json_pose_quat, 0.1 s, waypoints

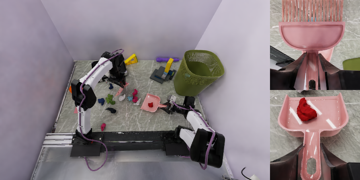R 210 -218 70, 45 81 -37, 89 -45 9, 26. L 334 71 166, -4 -11 -99, 91 -42 1, 22. Camera -122 7 858, 52 -3 -86, -2 -100 2
{"right": {"position": [0.210, -0.218, 0.070], "rotation": [0.260, -0.695, -0.453, -0.495], "gripper": 0.026}, "left": {"position": [0.334, 0.071, 0.166], "rotation": [0.034, 0.842, 0.537, -0.045], "gripper": 0.022}}

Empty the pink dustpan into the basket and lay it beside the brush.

{"right": {"position": [0.194, -0.213, 0.061], "rotation": [0.290, -0.703, -0.438, -0.480], "gripper": 0.000}, "left": {"rotation": [0.037, 0.841, 0.538, -0.047], "gripper": 0.000}}
